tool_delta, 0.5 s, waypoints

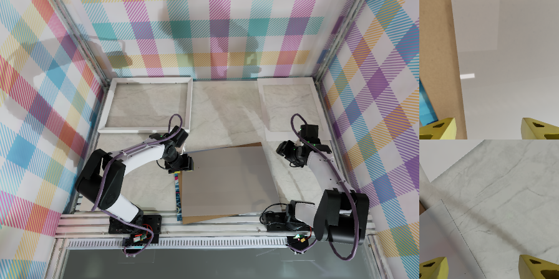R 303 878 425, -13 90 43, 83 33 -45, 47. L -128 914 374, 25 97 -1, 97 -25 4, 45. Camera 951, -2 87 50, 100 2 0

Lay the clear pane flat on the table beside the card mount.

R438486519503446441499 L499502499498500501499
